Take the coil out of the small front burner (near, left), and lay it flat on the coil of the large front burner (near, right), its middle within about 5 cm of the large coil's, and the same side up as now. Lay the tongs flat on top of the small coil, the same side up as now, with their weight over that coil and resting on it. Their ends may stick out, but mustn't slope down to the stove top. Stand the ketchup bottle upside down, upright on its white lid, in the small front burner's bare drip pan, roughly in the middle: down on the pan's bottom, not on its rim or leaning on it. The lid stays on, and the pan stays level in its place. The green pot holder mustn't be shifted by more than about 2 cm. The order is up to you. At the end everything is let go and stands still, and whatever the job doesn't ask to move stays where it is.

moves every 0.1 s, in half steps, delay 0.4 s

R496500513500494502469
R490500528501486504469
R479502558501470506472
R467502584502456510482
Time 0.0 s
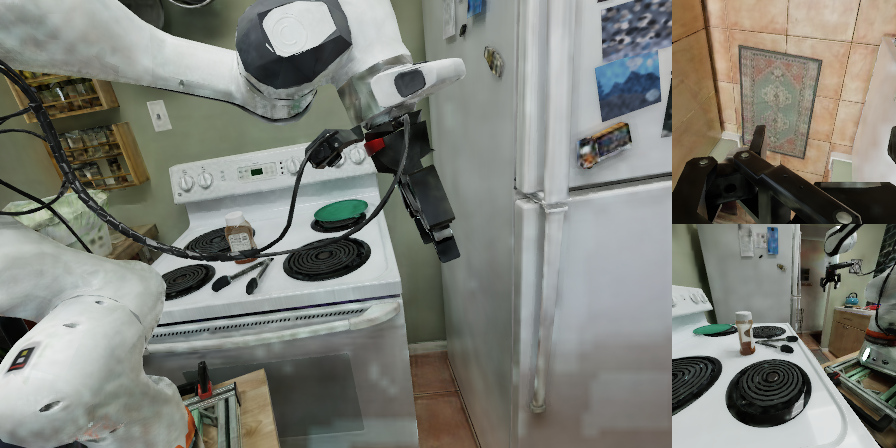C522 R525557345523594476500524597088e393483335

R447504614502442514492
R433504630501432518500
R418504636499424518500
R410502636497420519500
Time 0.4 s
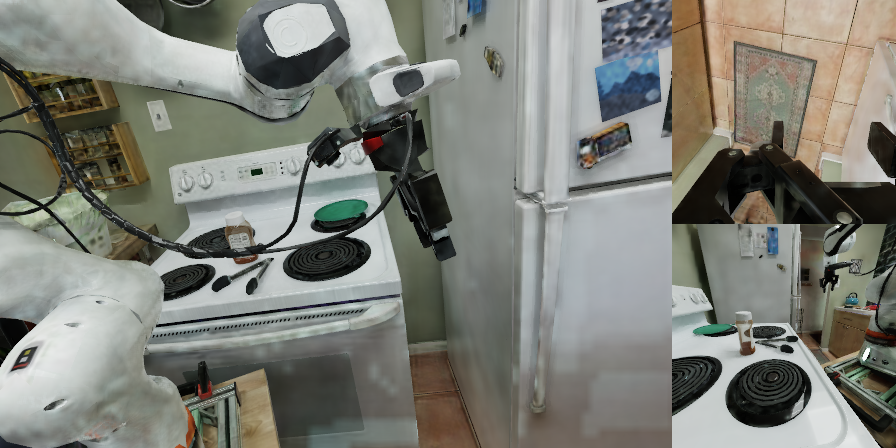C522 R525557350524595478492524597061e393483334

R404504633495420519500
R401506627495420519500
R396508624493420517500
R393510620491418518500
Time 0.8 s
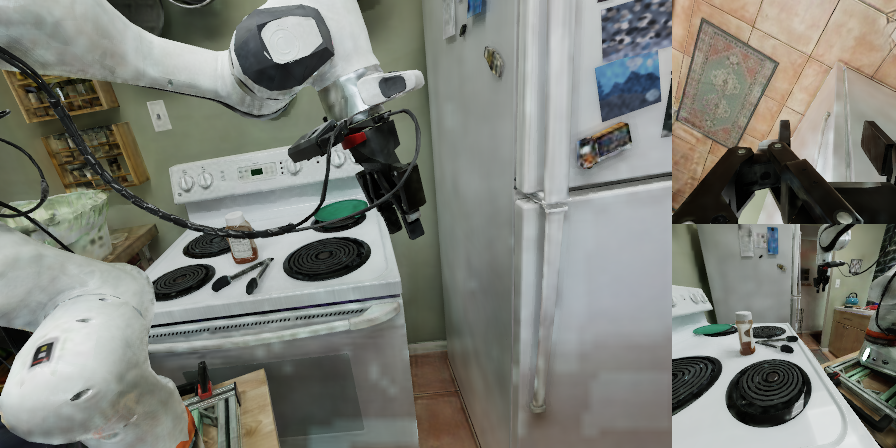C522 R517559370522597486459522588056e393483329

R389512619488418516500
R387514617486418514500
R385516615484420515500
R382518614484420515500
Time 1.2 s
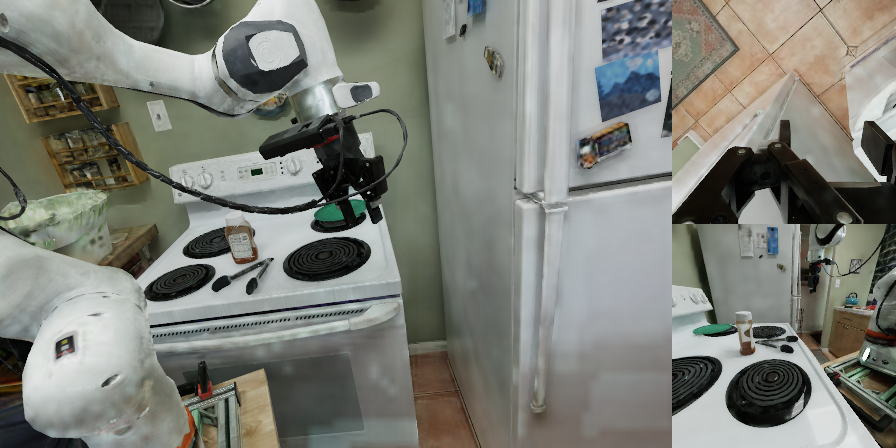C522 R504560388519598491429520567056e394483325

R378520612482420513500
R376522611481420511500
R371524607481420509500
R369524606479420507500
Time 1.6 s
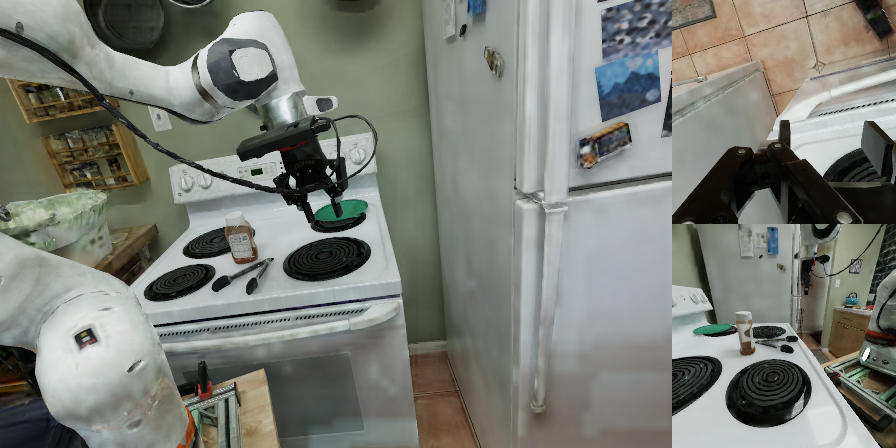C522 R485564409516598492405518526056e397482323

R364526602479420505500
R364528600478420503500
R365530596478420499500
R367530596479418497500
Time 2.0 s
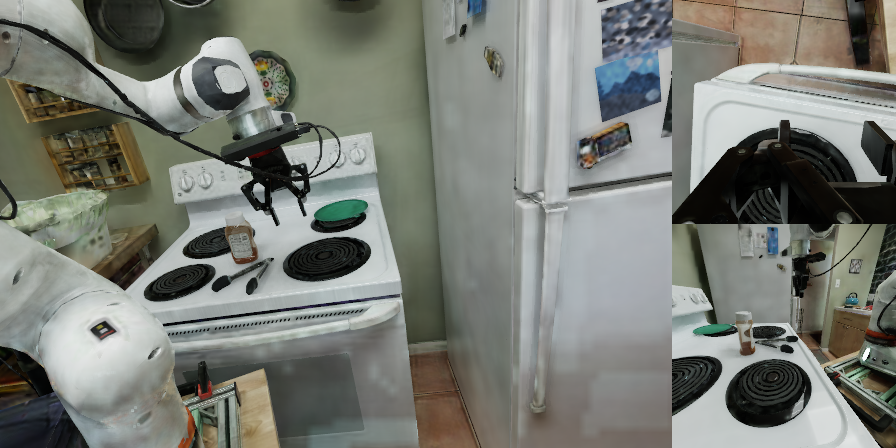C522 R468568423517598490402516490056e402481324

R367534594479418493500
R363536597481418493500
R361540597482418491500
R357542597484418490500
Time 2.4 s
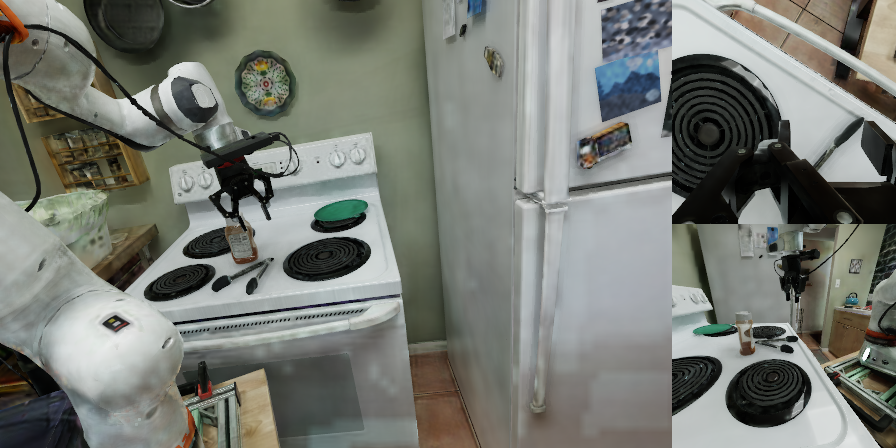C522 R442574439521597488416511446056e407479332

R355546598486420488500
R351548596488420488500
R349552595488420488500
R347554593488420488500
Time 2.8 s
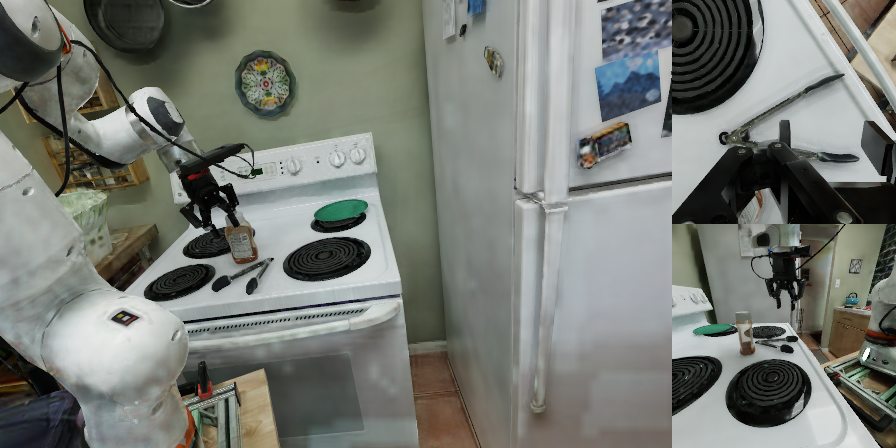C522 R420580450531595489446508416056e411479344

R354554586490424487500
R359552581490428487500
R377546570492438487500
R394538561494446487500
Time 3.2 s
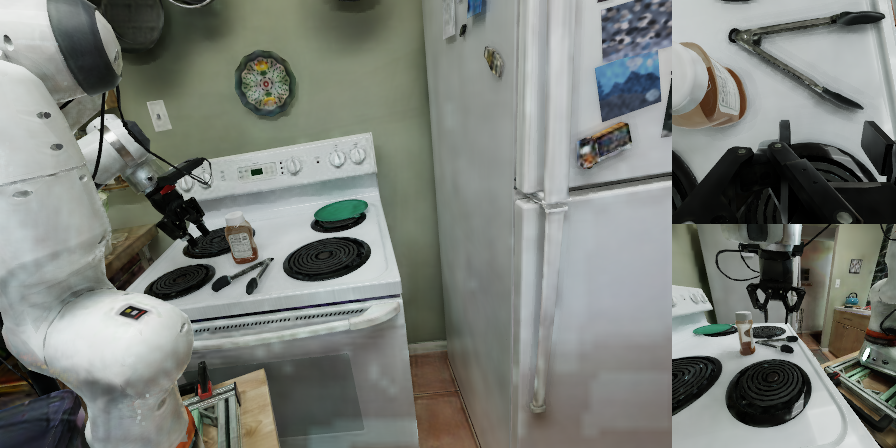C522 R397587461541591500485506401056e415482359

R421526549496460490500
R444516541497470492500
R468504531497480494500
R484496527499488494500
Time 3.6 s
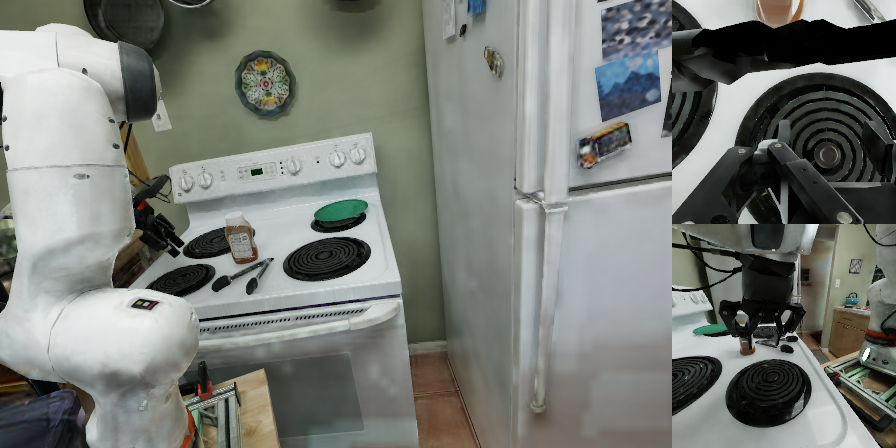C522 R378595470545589512519503402056e416488375

R495492521499492496500
R499490516499494496500
R500488512
R502488512
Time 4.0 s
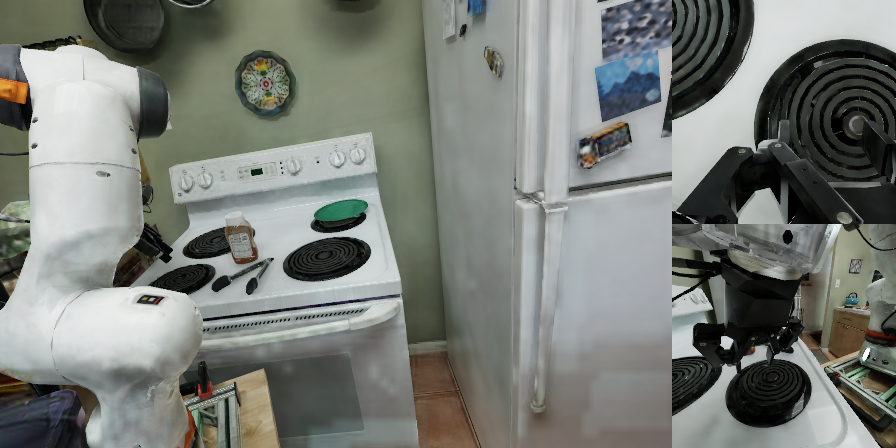C522 R367600475545588518536501407056e414494383

R502490510
R502490510
R501492508
R499494506
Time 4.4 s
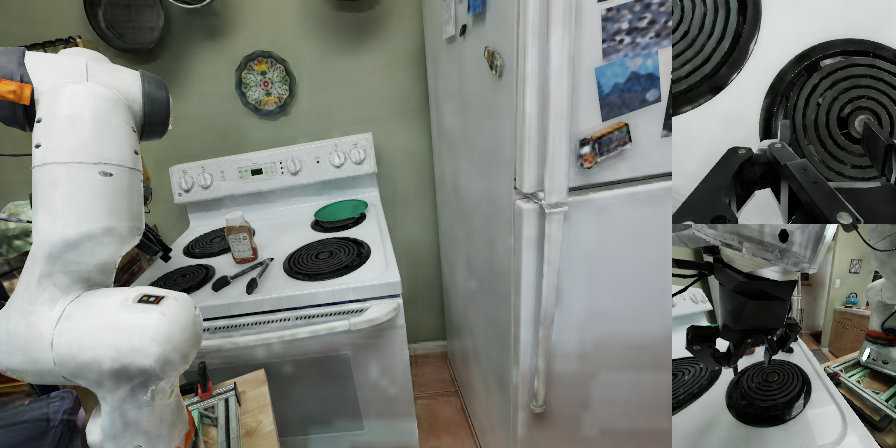C522 R366600475544588518538500407056e414495384

R499498504
hold
hold
hold
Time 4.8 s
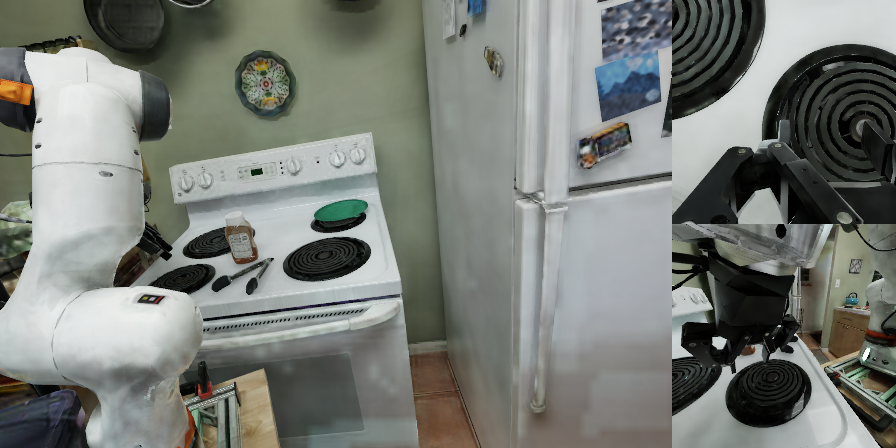C522 R367599476545587519539500408056e414495384

hold
hold
hold
R504506499
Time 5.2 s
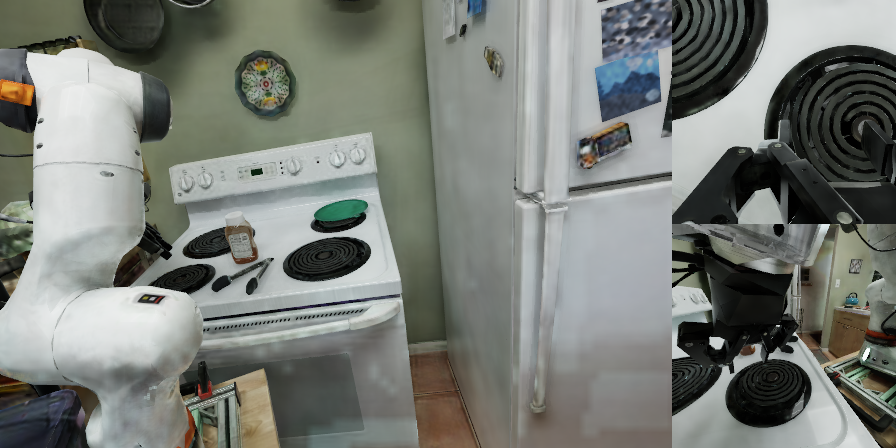C522 R366599477546587519539500408056e414495385

R508514501
R512532502
R518548501
R518562501
R514570500
R508566499
R502556498505504503500
R499542496505504503500
R497532496507502503500
